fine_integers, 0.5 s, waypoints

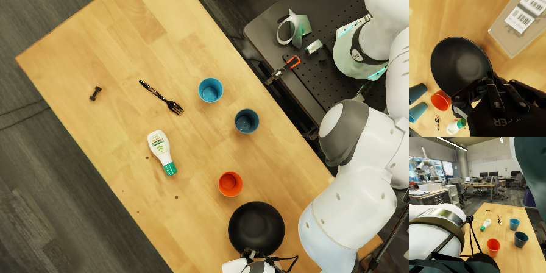R 614 292 80, -24 -14 -96, 84 48 -27, 5. Camera 545 -34 1166, -3 -3 -100, -81 58 1
61403,29210,7975,-14983,-25779,3593,507

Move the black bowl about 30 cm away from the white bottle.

61562,29206,5524,-14965,-25797,3575,0
